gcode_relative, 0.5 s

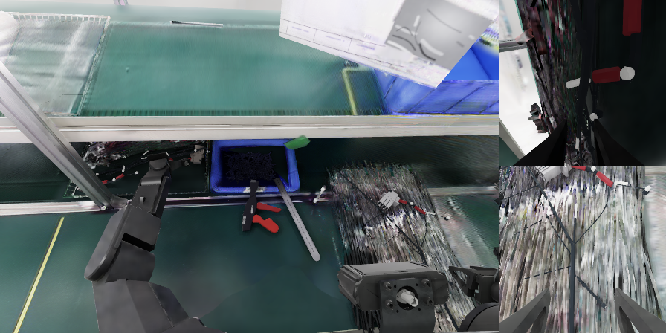R 166 -475 177, 65 -3 -76, -6 -100 -1, 59. L 648 425 83, 82 28 -50, -50 -8 -86, 24. Camera 69 159 814, 59 -9 -80, -8 -100 6

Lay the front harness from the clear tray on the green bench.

T1 G91 G1 X0.6 Y-1.0 Z1.3 A0.0 B0.0 C0.0 S60.0
T2 G91 G1 X13.0 Y5.0 Z-8.9 A0.0 B0.1 C0.0 S24.1
